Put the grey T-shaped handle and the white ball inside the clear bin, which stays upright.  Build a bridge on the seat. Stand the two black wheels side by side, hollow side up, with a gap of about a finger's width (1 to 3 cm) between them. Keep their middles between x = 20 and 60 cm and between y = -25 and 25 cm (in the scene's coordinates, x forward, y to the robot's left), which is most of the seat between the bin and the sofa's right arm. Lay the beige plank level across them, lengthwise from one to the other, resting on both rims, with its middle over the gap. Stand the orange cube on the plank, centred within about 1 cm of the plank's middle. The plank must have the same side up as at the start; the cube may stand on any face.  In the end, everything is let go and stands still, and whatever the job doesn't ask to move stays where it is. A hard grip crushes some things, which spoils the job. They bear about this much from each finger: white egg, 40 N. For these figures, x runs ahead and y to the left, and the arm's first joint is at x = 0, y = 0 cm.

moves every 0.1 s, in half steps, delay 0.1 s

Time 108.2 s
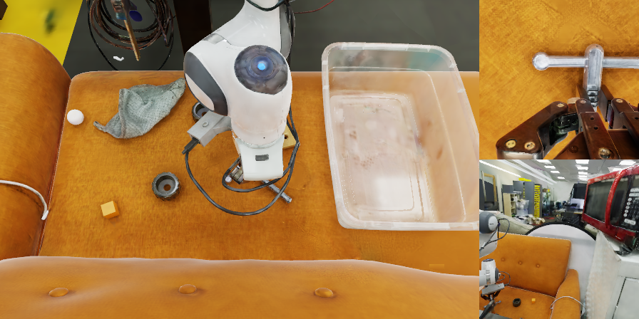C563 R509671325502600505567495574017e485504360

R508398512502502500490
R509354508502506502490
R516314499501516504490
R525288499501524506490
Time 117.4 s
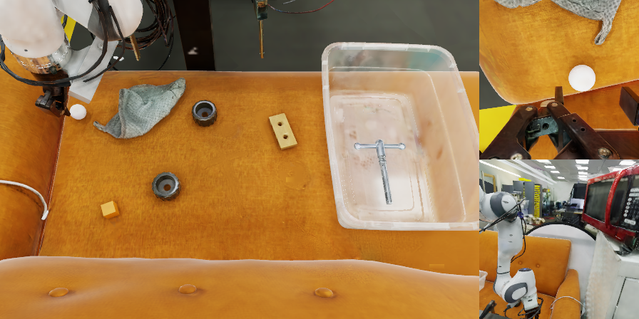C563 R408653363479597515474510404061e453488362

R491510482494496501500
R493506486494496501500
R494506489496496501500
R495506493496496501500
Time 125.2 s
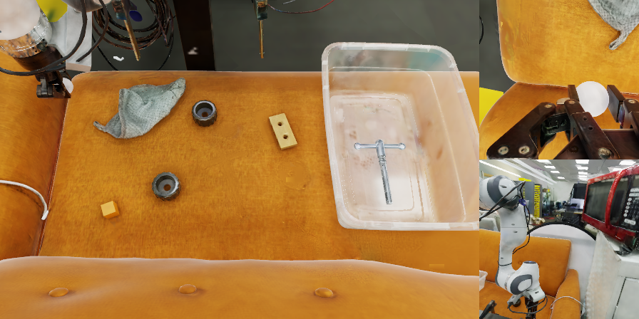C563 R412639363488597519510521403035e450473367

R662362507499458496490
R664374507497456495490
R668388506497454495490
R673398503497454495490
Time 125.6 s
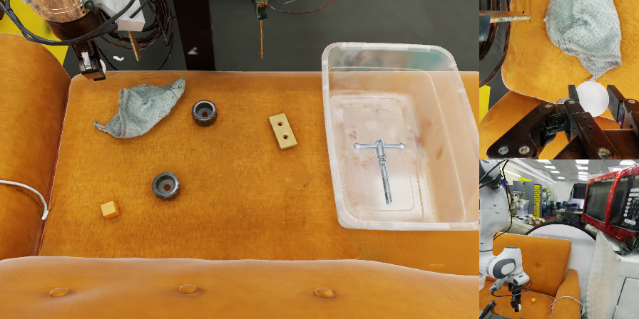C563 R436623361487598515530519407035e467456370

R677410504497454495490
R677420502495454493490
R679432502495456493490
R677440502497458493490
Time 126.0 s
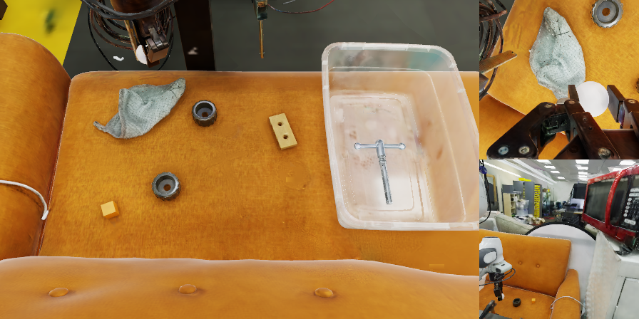C563 R464614359487599510554516417035e485445376

R675452503497460493490
R677460504499462494490
R676472506501462494490
R677480504501462494490
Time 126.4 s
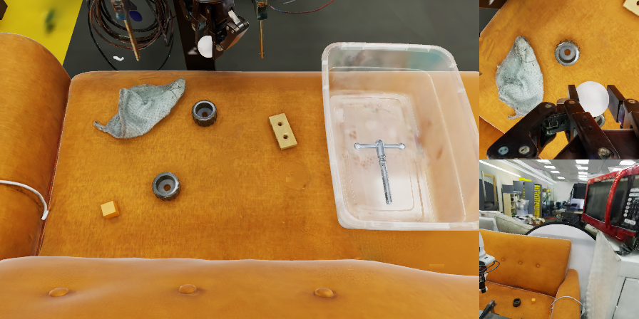C563 R492609358490599505572510432035e498440384

R678494500501462496490
R677504496503462496490
R675520495503460496490
R673534495503460496490
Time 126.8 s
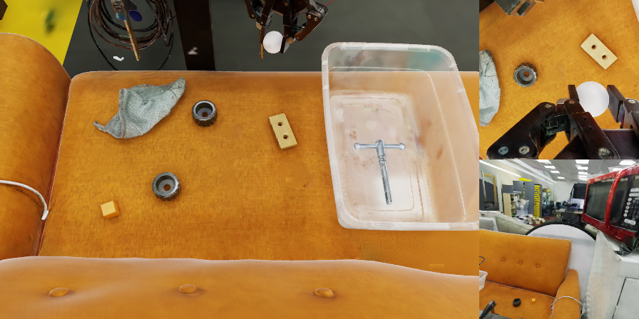C563 R520608358494600503586506449035e509440390

R669556494505460497490
R665572493504458499490
R657592490504456499490
R654606487504454499490
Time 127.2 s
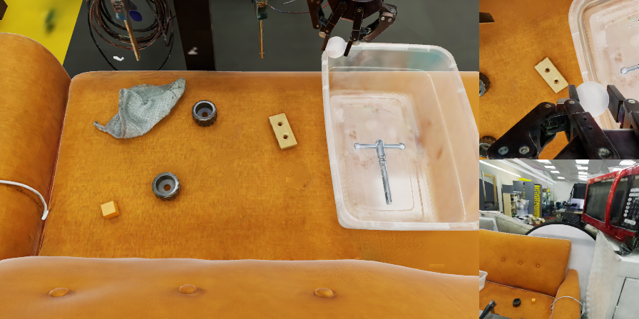C563 R547613359499600503594502467035e519447390

R642626486504458499490
R633642487504462501490
R613662485502468502490
R599678486502474502490
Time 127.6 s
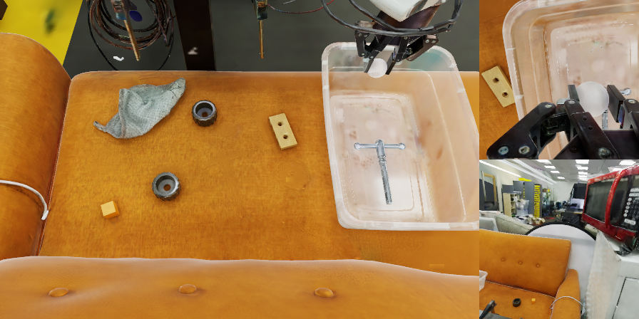C563 R569627359502600505599499486035e529463387

R572682486499480504490
R549678488499486504490
R528648485499490506490
R513618484499492506490
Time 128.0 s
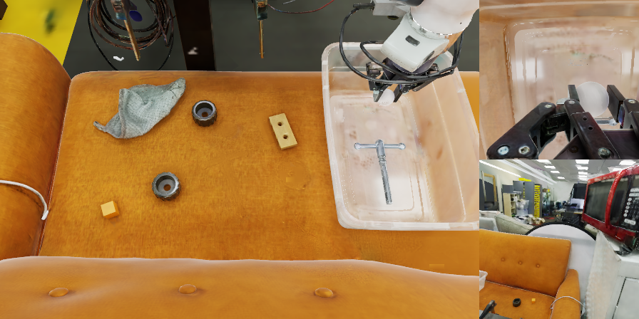C563 R580650359502600506600498493035e535486386

R508578483499492506490
R503550484497492505490
R500526488499494506490
R498514491499494506490
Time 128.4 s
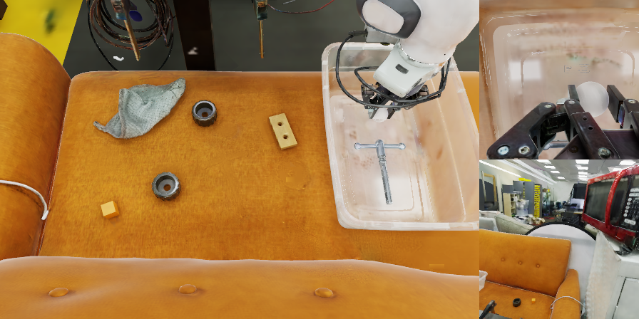C563 R582663358503600506600498494035e536499386

R493508494498494508490
R490506498498494508490
R490506500498494508490
R488506500498494508490
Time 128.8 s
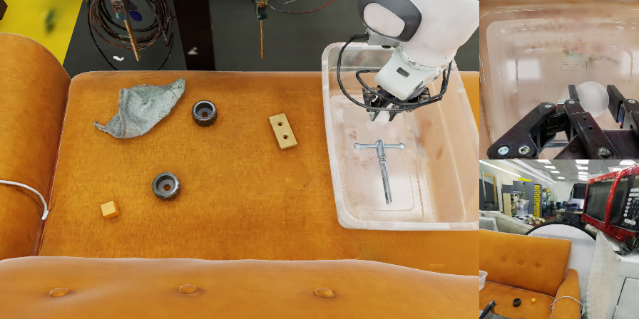C563 R583663357503600505600497494035e536500386

R490504498499494506490
R493504496499496506490
R495502497
hold
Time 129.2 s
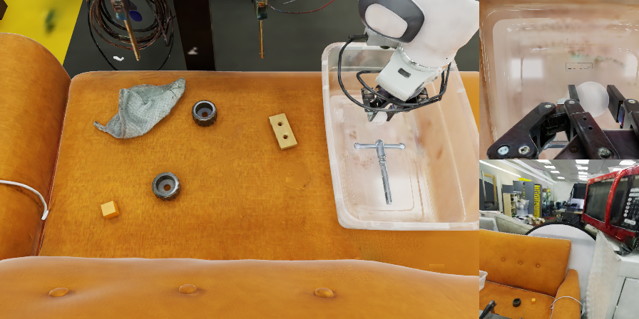C563 R581664357500600505600500497035e537501386

hold
hold
hold
R500500502500502500533
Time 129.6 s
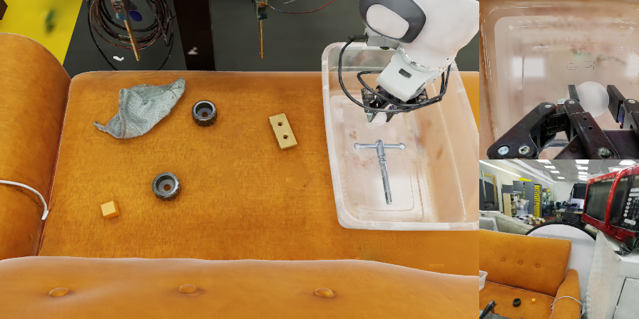C563 R581664357499600505600501497035e537501387

R500498502500502500533
R500498500500500500533
R500498500500500500525
R500498500500500500516
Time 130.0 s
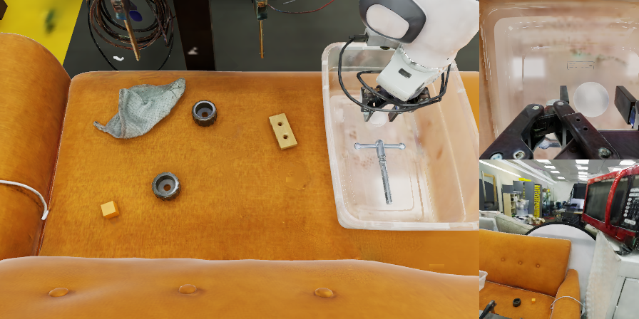C563 R581664357499600505600501497061e537501387

R500498500500500500506
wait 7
R501476504
R500452508
R496404509
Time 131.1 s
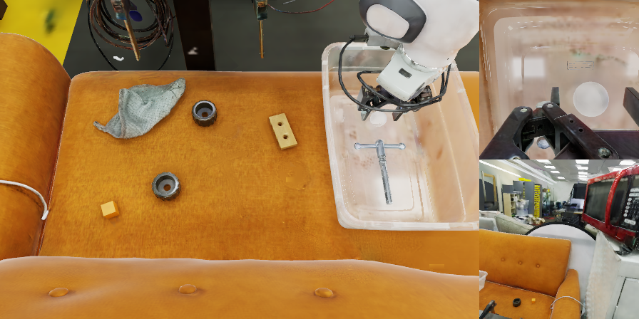C563 R582663357500600505600501497067e537498387

R488362510
R466328507504500499500
R444306505508500500500
R402312510514500501500
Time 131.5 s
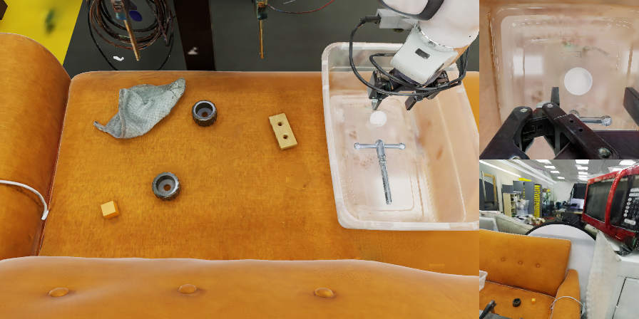C563 R583649355500600504600500497067e536487386

R370324518518498500500
R337364526520496500507
R316398530521494498507
R308442530521494498509
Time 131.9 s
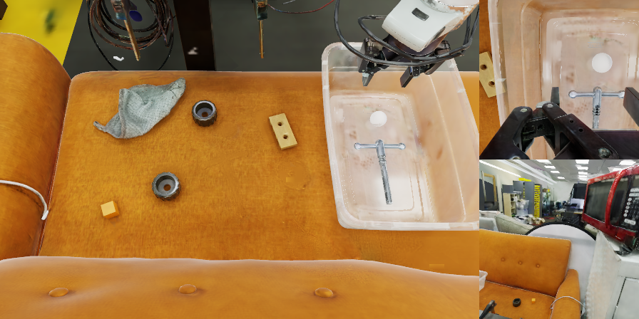C563 R567628354499599510600502495070e525465383

R310472530519494496500
R319500526518494493505
R330520522516494491500
R341538516514494491505
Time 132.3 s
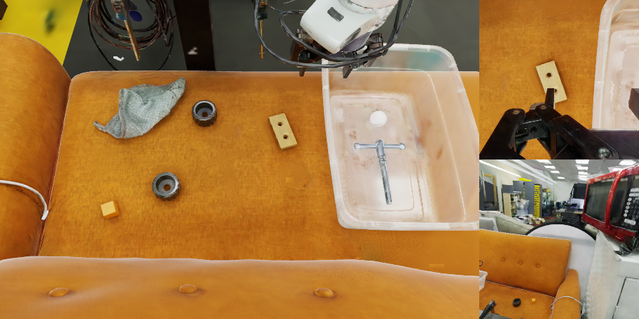C563 R536625356497598521600504495078e508458375

R349552510512494490500
R356570505512494490500
R356584503512494490500
R361596500510494490505
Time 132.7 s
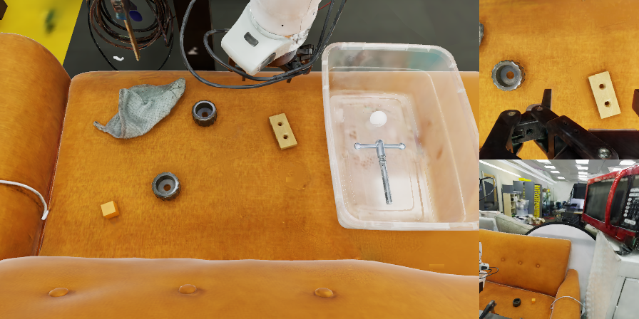C563 R511632359497596529600504496081e493462368

R364604495508494491505
R381606492504496491500
R396604491502496492500
R431588490498496491500
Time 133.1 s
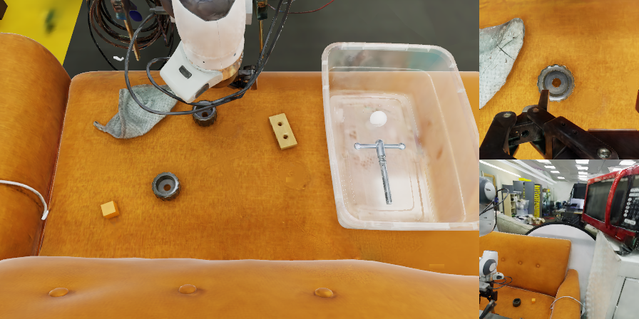C563 R488644360498594535600503497087e480472362

R457574489495496493500
R486550487493496493500
R503532486493494493500
R510518484493494493500
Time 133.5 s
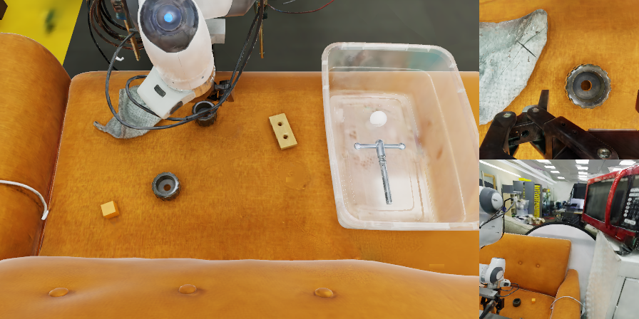C563 R479653361499593536600503497087e474481360

R510512484493496494500
R510510484495496495500
R511508488495496495500
R510508492495498495500
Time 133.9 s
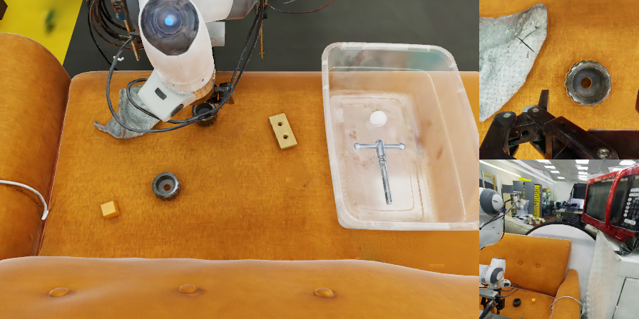C563 R479654360499594535600502498087e474482360

R509508496
R506506499
R504502501
hold
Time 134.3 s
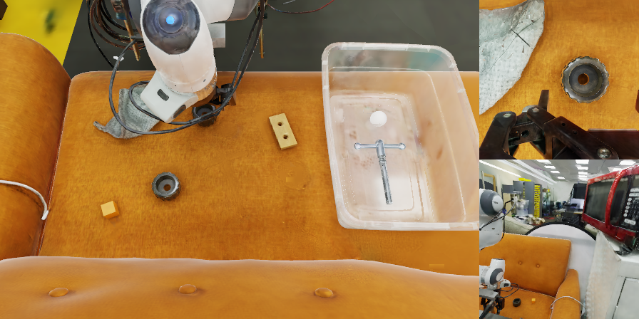C563 R480655360500594534600501499087e474483359

hold
hold
hold
hold
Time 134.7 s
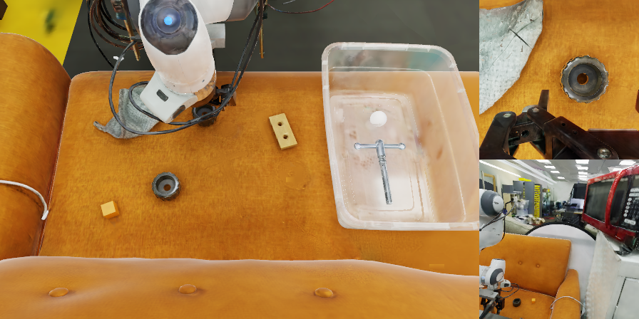C563 R480655359501594534600500498087e473484359

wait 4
R499518504
R500536508
R501558516
R501576523
R500576520
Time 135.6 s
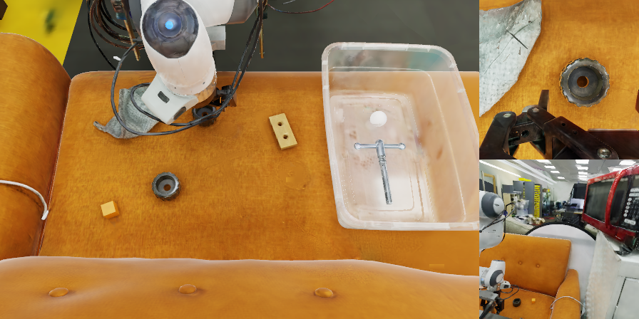C563 R481658361501594534600499498087e473486359

R499568516
R498552512
R494538507
R493524503
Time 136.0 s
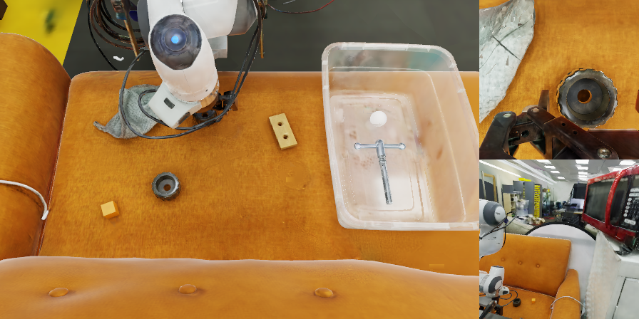C563 R482667364502594534600499498087e473495359

R494516501
R492510498
R492508498
R492508498
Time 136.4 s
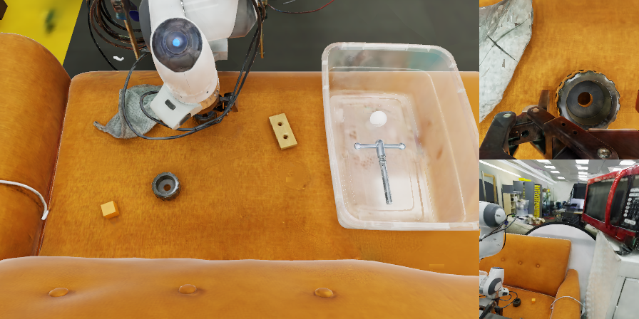C563 R482668365502594534600499497087e473496359

R492508498
R492508500500498502460
R494506501500498502460
R498504502500498502460
R500502500500498502460
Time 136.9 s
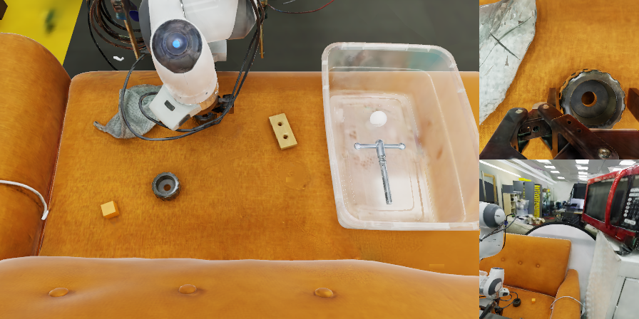C563 R481668365501594534600499498068e474497359

R500500500500498500460
R500500500500500500460
R500500500500500500460
R500500500500500500460
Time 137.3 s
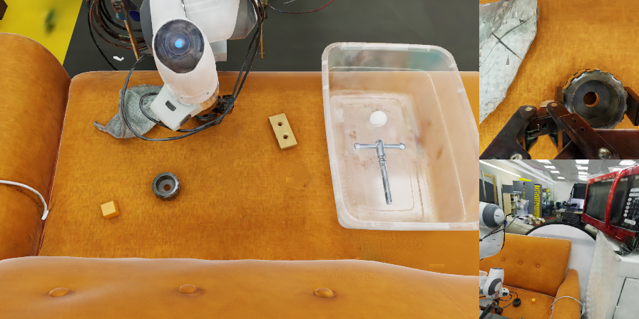C563 R481668364500594534600500499061e475497359

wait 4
R500478502
R497458504
R476442477
R457426450
R429434408504500501490
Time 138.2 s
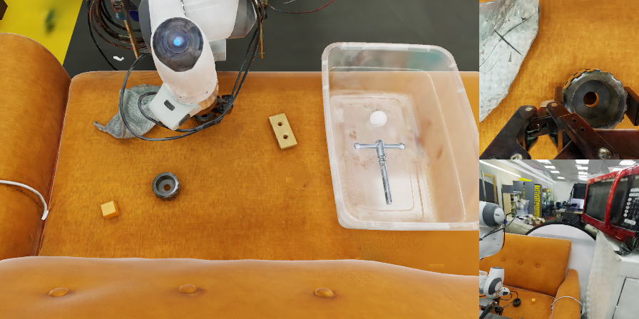C563 R480667362500595532600500499061e474495359

R408446381506502501490
R406480381508502502490
R412512392506502499490
R442536435506500499490
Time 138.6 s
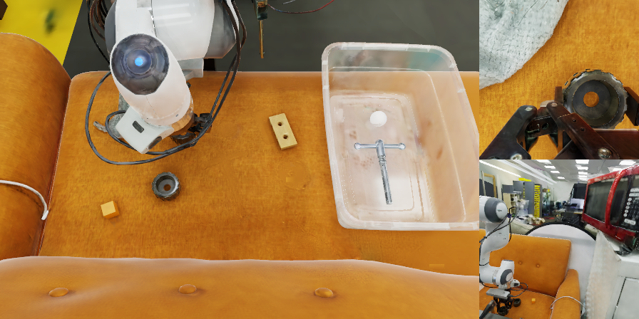C563 R468661345498595532600502499061e469491359

R470554467507500497490
R491554494507500497490
R501546504507500497490
R501526504
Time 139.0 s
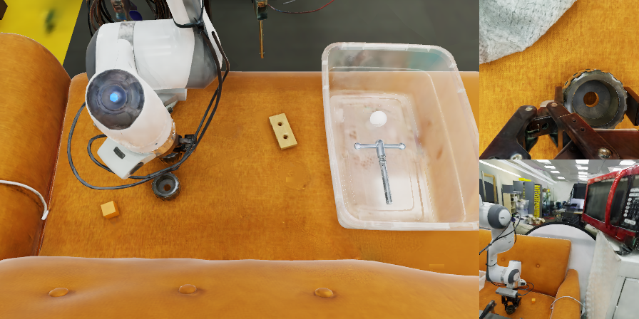C563 R462667339498595532600502499061e465497359

R502510500
hold
hold
R501496504
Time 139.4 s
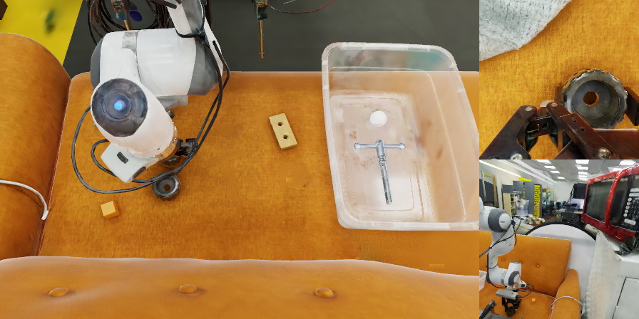C563 R462670339498595533600502499061e465501360

R501496504
R501496504
R502496502
hold
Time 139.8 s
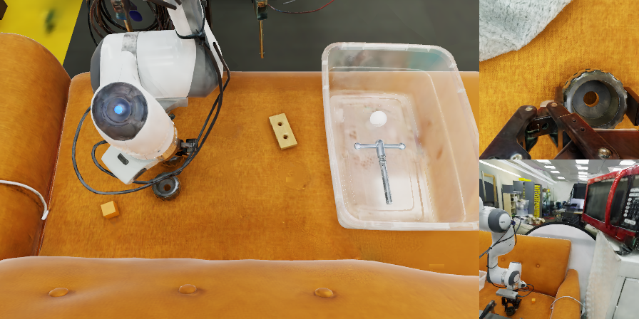C563 R462670339498594534600502499061e465501360

hold
hold
hold
hold
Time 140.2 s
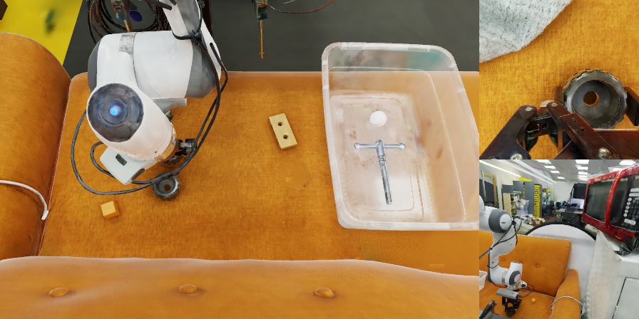C563 R462669339500594535600501498061e464501360

hold
hold
hold
hold
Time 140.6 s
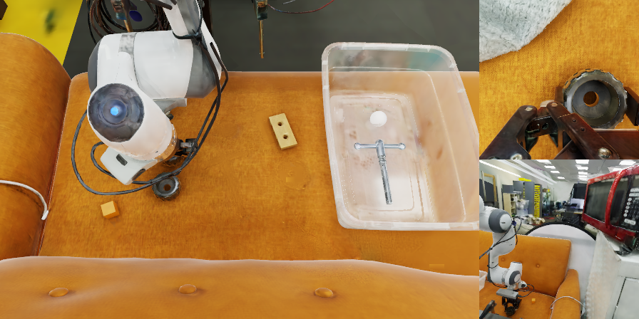C563 R462669339500594535600501499061e463501360

R500498500500500502526
R500498500500500502526
R500498500500500502526
R500498500500500502519
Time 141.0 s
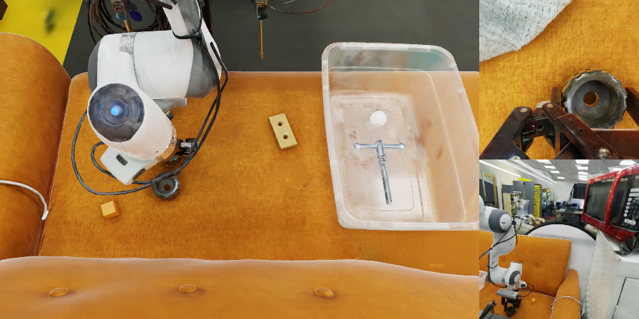C563 R462669339499594535600501499072e463501360

R500498500500500502509
hold
hold
hold
hold
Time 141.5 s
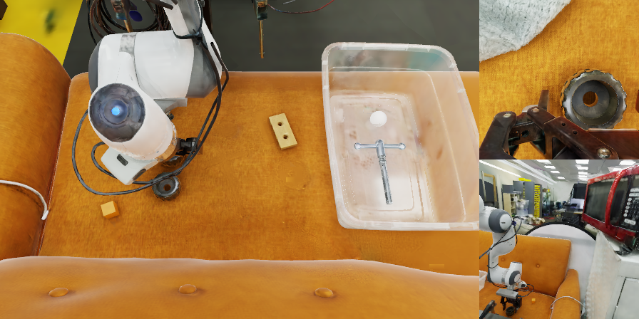C563 R462669339499594535600501499087e464501360

R496498501
R496498501
R496498501
R497476505
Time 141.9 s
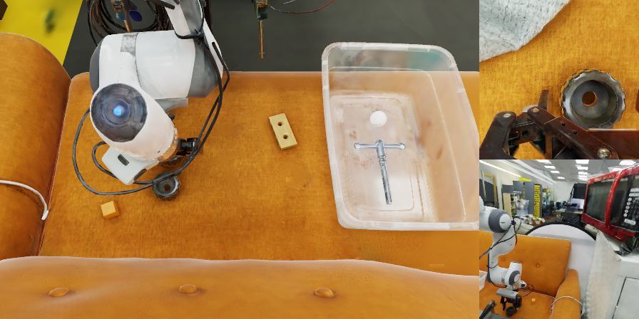C563 R462669339499594535600502499087e464501360

R498452508
R520432512
R540420512
R587422516491492494495
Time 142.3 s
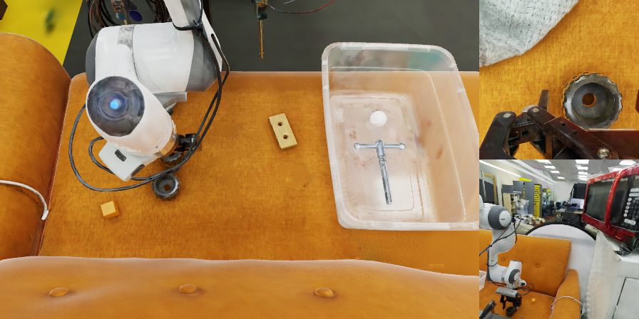C563 R463665340498594535600502499087e465496359

R629428520486484491495
R663442532480476488490
R678452539479470485494
R683462544477468483488
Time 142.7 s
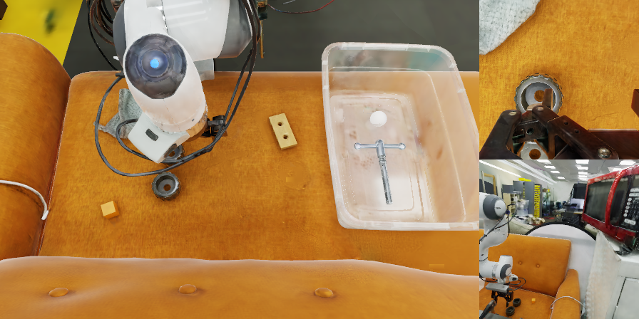C563 R480656341499596529600499507078e473487359

R679470541477466481493
R660480535483474484493
R641488529486482487500
R605498516491490492500
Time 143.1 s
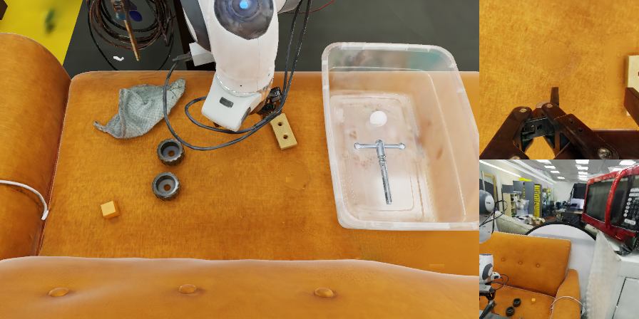C563 R507653348503598520597492524067e487483360

R576506508495496495500
R541508498
R520508490
R509508486496504497500
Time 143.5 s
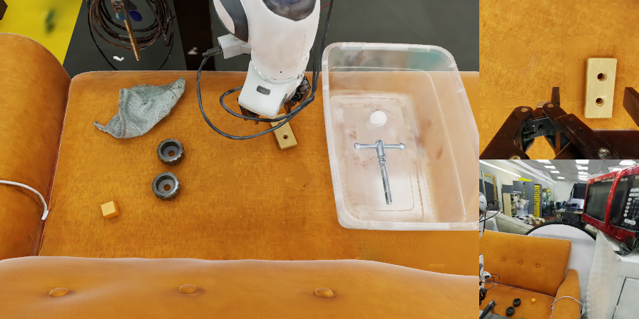C563 R518653352503598518595492528067e495483362

R506508483496504497500
R506508483496504497500
R505508485496504497500
R505508487
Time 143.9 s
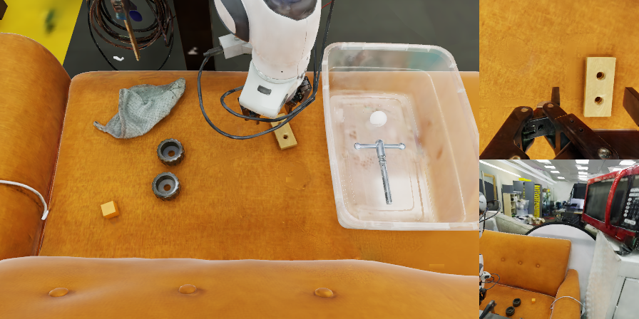C563 R518653351503598518596492528067e496483362

R504508491
R503508496
R502508498
R502506500
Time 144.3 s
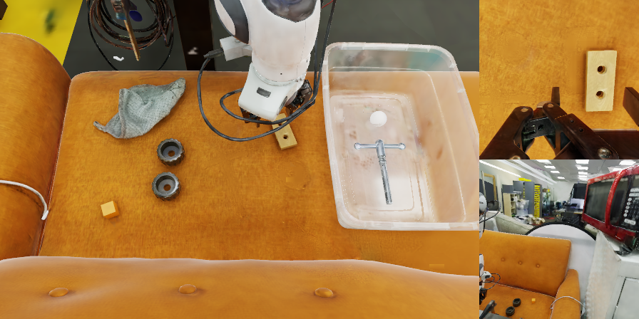C563 R519653350504599517596492526067e496484362

hold
hold
hold
R502496500
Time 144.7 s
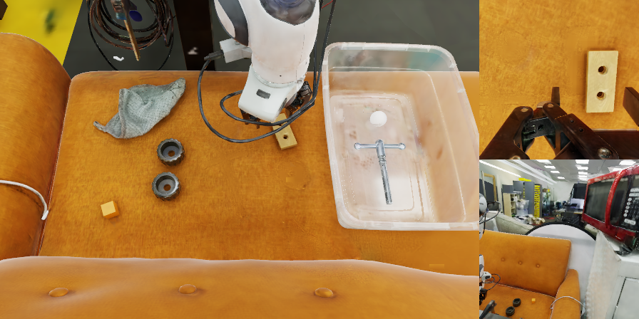C563 R519654350504599517596491527067e496485362

R502496502
hold
hold
hold
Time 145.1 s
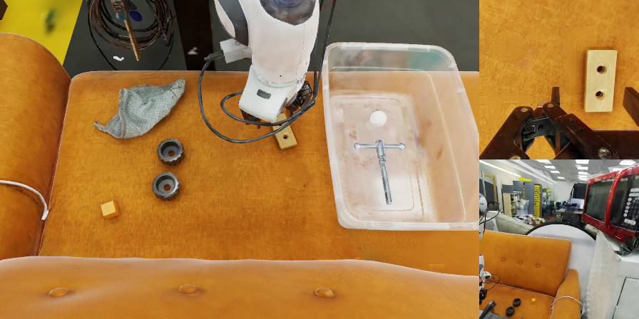C563 R519654350505599517596491527067e496485362

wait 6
R510516502
R522536502
R536560505
R546582505
R540584504
R530580502
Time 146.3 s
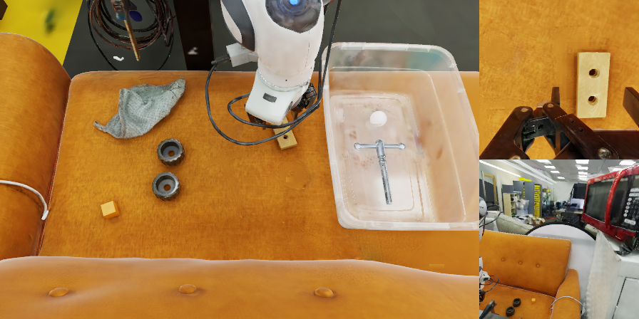C563 R523659352506598518596490527067e497489362

R518564500
R511548498
R506534493
R504524491
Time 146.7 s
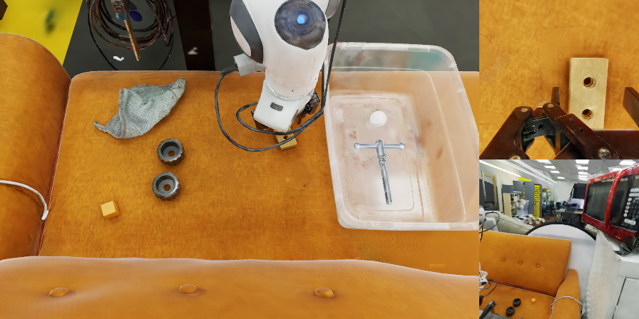C563 R526666354506598518596489527067e500497362

R504518491
R504514491
R504514493
R503514495
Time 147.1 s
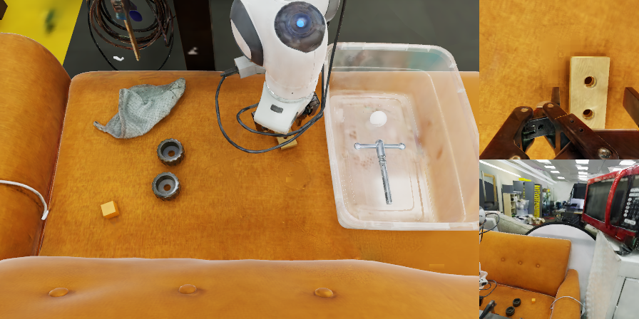C563 R526667353506598518596489527067e500498362

R499512496
R496508497
R496504497498500500460
R496500499500500500460
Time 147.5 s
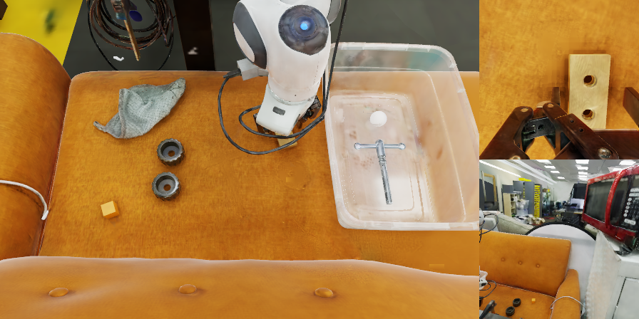C563 R527669353505598517596491527065e501499363

R498496500500500500460
R498496500500500500460
R502496502500500498460
R503496505502500498461
